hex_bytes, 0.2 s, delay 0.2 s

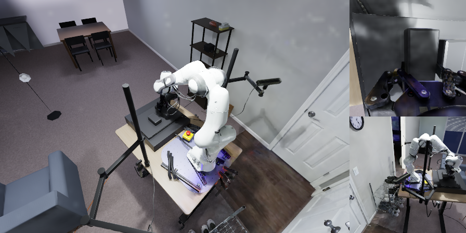R -100 963 963, -11 97 -22, -70 -23 -67, 69. Camera 1141, 0 73 68, 100 0 0

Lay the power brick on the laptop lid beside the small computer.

7F77E08697EE803805AA9
